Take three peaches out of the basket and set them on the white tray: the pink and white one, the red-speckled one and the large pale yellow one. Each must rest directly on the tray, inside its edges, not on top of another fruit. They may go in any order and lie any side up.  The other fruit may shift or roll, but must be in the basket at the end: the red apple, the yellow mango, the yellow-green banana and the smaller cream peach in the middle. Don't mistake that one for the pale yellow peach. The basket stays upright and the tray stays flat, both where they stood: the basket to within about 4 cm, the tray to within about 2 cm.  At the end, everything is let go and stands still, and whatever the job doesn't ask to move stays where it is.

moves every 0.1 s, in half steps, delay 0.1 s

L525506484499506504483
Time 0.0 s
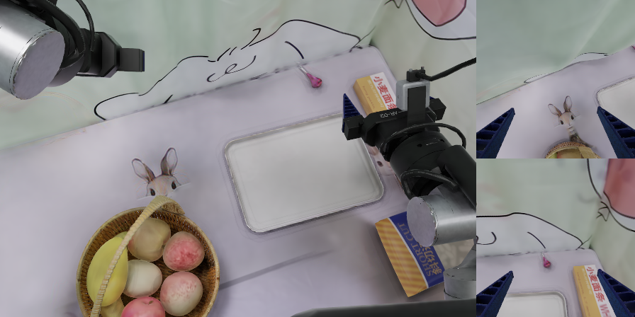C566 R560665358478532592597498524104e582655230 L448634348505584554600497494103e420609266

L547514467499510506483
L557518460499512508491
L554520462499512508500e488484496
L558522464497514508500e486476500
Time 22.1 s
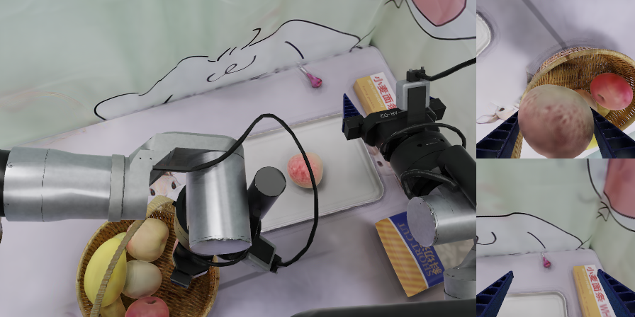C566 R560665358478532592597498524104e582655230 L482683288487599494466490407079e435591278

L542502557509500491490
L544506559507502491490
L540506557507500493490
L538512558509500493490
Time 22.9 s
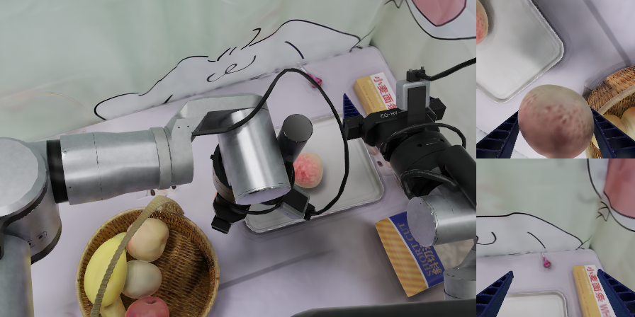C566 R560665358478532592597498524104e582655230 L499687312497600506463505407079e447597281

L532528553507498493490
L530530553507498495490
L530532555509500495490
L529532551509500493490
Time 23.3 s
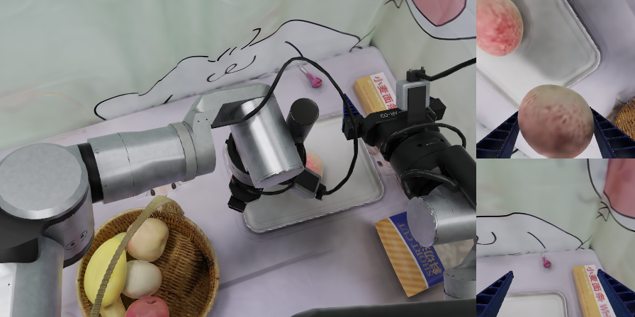C566 R560665358478532592597498524104e582655230 L506692323502599512463512408079e454602281

L525536550511498494490
L523536546509498495490
L519534535507500497490
L514526530507500497490
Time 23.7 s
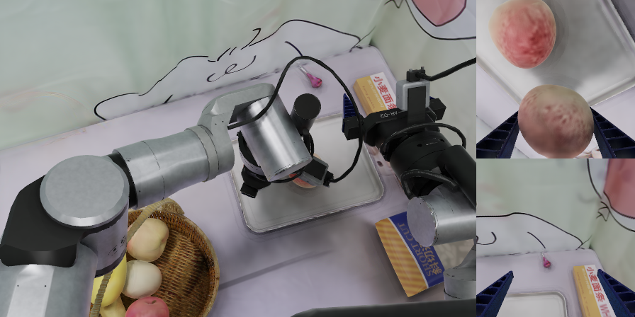C566 R560665358478532592597498524104e582655230 L512700334506598520463521409079e463607280

L509526520
L506524511
L505522507502498498490
L503518507
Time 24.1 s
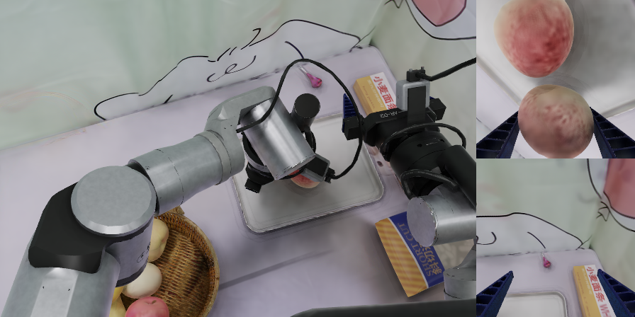C566 R560665358478532592597498524104e582655230 L514704337507597522463523410079e468610279

L501514504
L503512505
L506512503
L506512503
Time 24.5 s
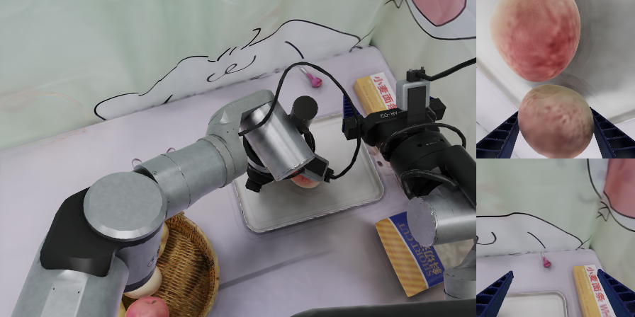C566 R560665358478532592597498524104e582655230 L514707339507597523463524410079e470612278

L504510503500500498490e506498499
L504508501e502496500
L499502504
hold
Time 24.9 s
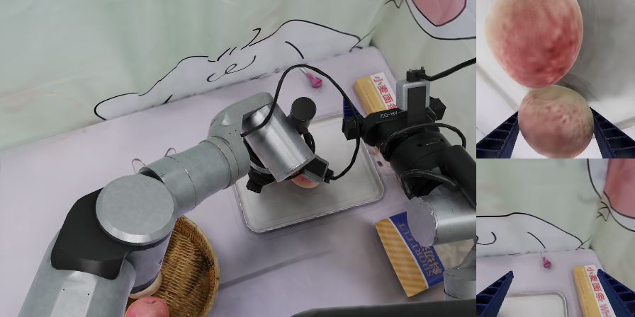C566 R560665358478532592597498524104e582655230 L514708339508597523463524410079e472612277

hold
hold
hold
hold
hold
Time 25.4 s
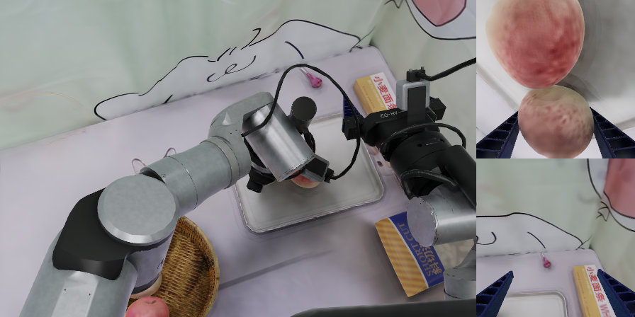C566 R560665358478532592597498524104e582655230 L515708339508597523463524410079e472612277

hold
R500500500500500500489 L500500500502500498516
R500500500500500500489 L500500500502500498516
R500500500500500500494e530494502 L486472496500500502513
Re538492504 L477444494497498504500
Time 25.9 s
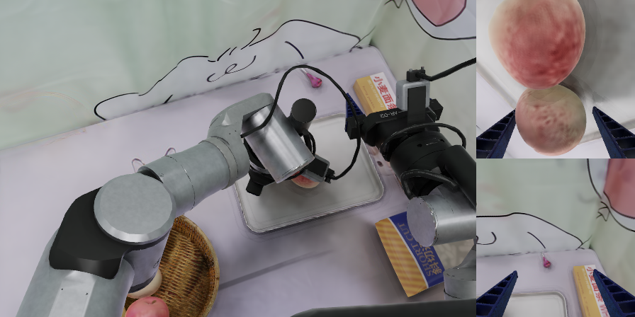C566 R560664358479532592597498523093e582655230 L514707339508597523464525410092e470611278

L486454500
L478464497
L456460497498498502500
Re534490503 L445450504497498504500
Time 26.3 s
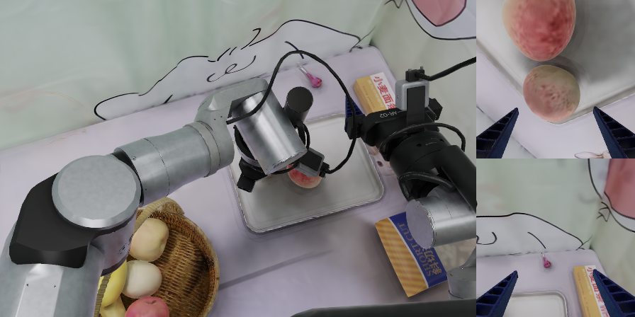C566 R560665358478532592597498524093e586654230 L508698339506597522464523410094e463605280

Re536490505 L472466498
L464474501498498502500
L448472498495496503500
L433466504
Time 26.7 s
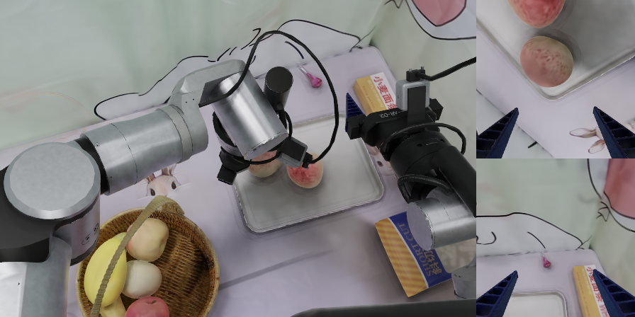C566 R560665358478532592597498524093e589653231 L499691339504598520464520409094e455600281

L460478500
Re524492504 L458480496497498504500
Re524492504 L444476494497498504500e464472497
L432472498499496504500
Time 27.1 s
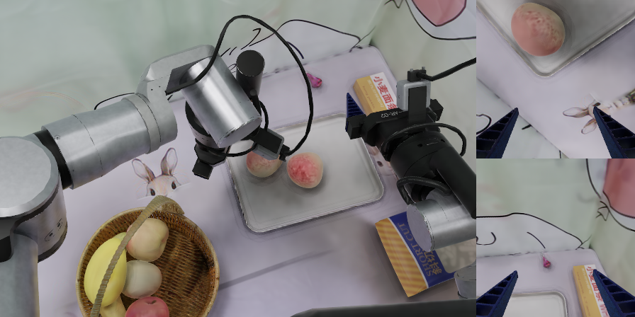C566 R560665357478532592597498524093e591652231 L487685339501598518466517408094e446595281

L454482495
R489502490499496492500 L457484491499498504500
R477504480496490483500 L441478487497496504500
R469506475495488481500 L431476488497496504500
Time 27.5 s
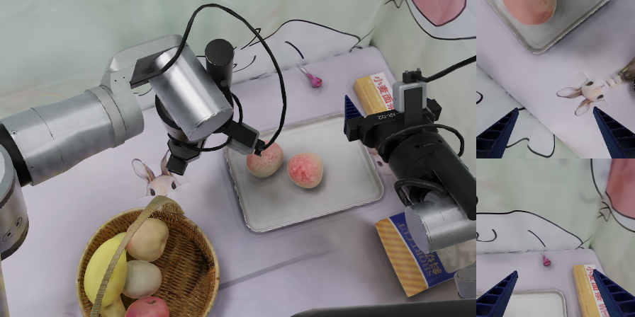C566 R558665356478534592596494526093e592652231 L477682338498598517467516407094e439591279

R480504485498492488500 L457484489
R480502485500492488500 L460484486499496504500
R477504478499490482500 L444478479499496504500
R471506475497488481500 L433476478499496504500
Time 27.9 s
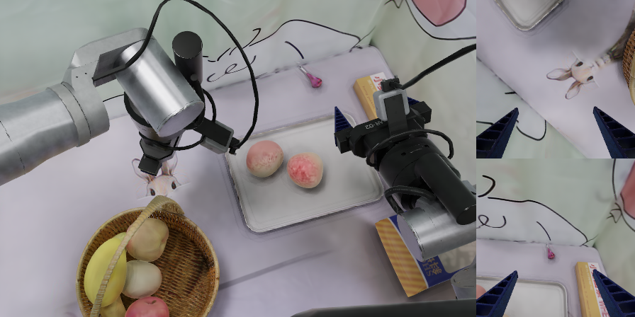C566 R553666352475539589592482533093e593651231 L464677336495599516469514406094e431587276

R480504483498492488500 L456486481
R480502483498492488500 L459486480499496504500
R475504478496488483500 L445482474499496504500
R471504477499486482500 L434480470499496504500
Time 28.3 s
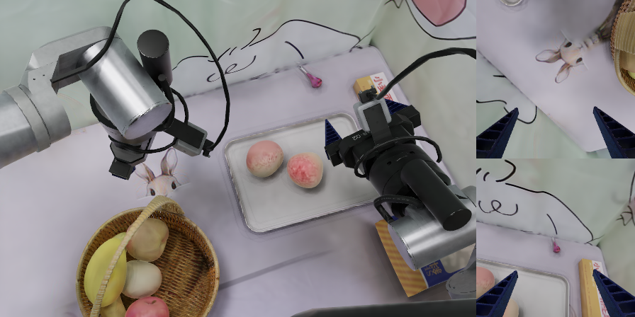C566 R549667348474543586588474540093e594651231 L455674332493599516471513405094e424584273

R482502485500490488500 L457488477
R482504483498490490500 L459490476499496504500
R477504480498488484500 L446488468499496506500
R469504477499486482500 L433484464499496506500
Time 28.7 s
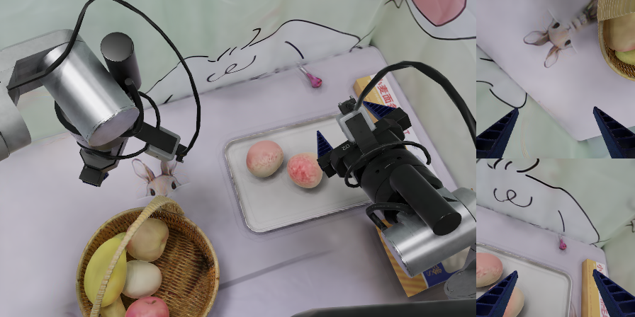C566 R544668344471547584581465547093e596650233 L444670328490598515472512405094e417581267

R480504483500490490500 L457490475
R482504483500490490500 L457492473499496504500
R479506479498488484500 L447490464499496506500
R473504476499486482500 L435488460499496506500
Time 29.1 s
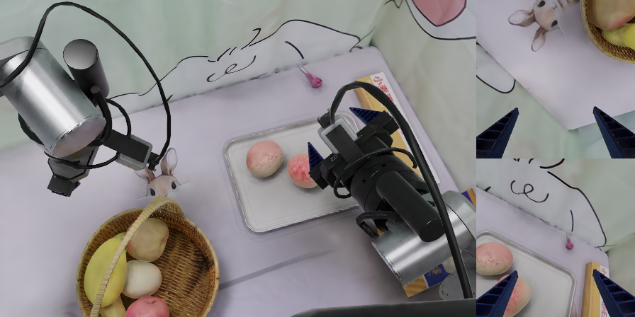C566 R539670340469552580571457555093e597649235 L432667322486598514475510404094e410578261

R482502483500490490500 L460492470
R475506476500486486500 L484498485
R465510464500478476500 L499502494
R456508459500474476500 L499502496
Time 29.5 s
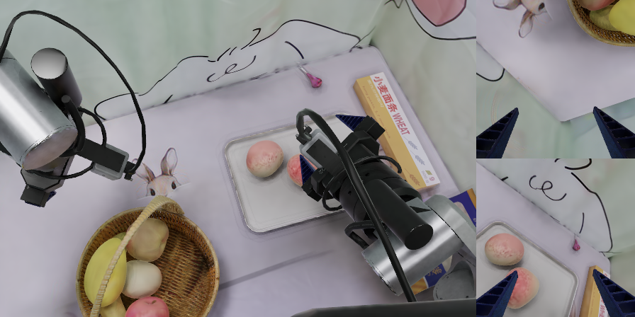C566 R534671335467555576560450562093e597649237 L427666319484598514475510404094e407576257

R458506459500474476500 L499502496
R458510457500474476500 L499502496
R458508457502472476500 L499502496
R460510456502472476500
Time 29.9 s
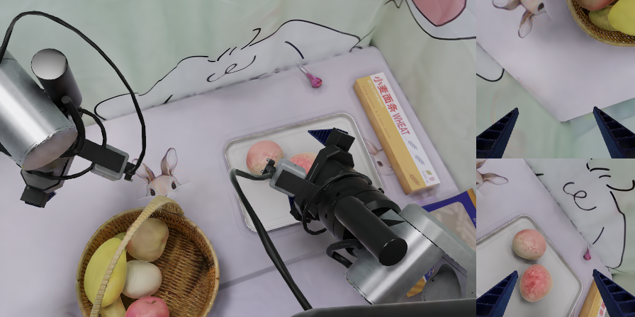C566 R524673327463562569536441572093e597648242 L427666318484598514475509404094e407576257

R460510456501472478500
R460510456503472480500
R460510456503472480500
R460510456503472478500
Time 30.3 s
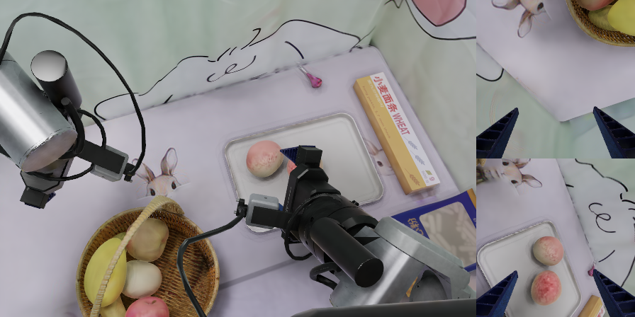C566 R515674317459567562510436576093e596647246 L427666318484598514475510404094e407576256

R458510455503470480500
R458510455505470482500
R460510458505470482500
R458510457505470482500
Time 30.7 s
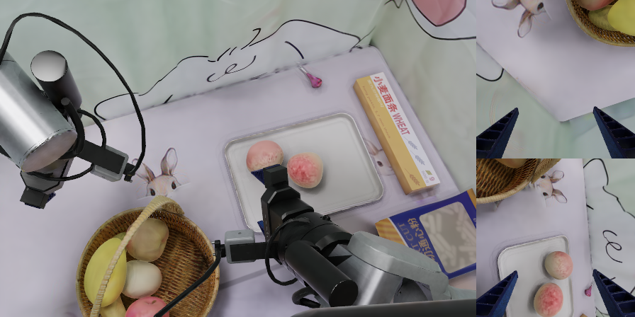C566 R505676307456572553480434572093e592646252 L427666318484598514475510404094e407576256

R460512460505470482500
R460514460505470482500
R459514463505470482500
R457514465504470484500
